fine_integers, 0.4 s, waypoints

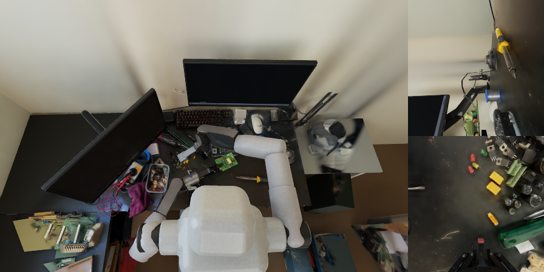R 408 62 26, -3 6 -100, 91 42 0, 7. L 330 -43 97, 41 -91 -1, 1 1 -100, 4. Camera 13 50 1192, 41 0 -91, -2 -100 -1
40803,6179,2630,-16574,-26023,-589,696,32958,-4316,9716,-4216,19902,-19750,385

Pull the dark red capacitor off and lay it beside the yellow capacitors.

40795,6134,1821,-16575,-26030,-586,277,32949,-4321,9729,-4220,19899,-19746,0
